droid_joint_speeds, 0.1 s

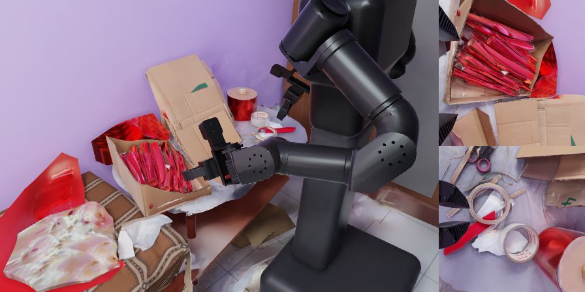R joints 13 -36 9 -127 -86 69 -58, 292 -212 100, 35 6 -93, 16 -99 0, 19. L joints 54 9 27 -134 10 23 -29, 262 332 156, 78 -22 -59, -28 -96 0, 94. Camera -333 953 799, 53 -65 -55, -77 -63 0

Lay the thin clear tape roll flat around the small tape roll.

[0.00, -0.08, 0.09, 0.00, -0.06, -0.08, -0.03, 0.79, 0.00, 0.00, 0.00, 0.00, 0.00, 0.00, 0.00, 0.00]
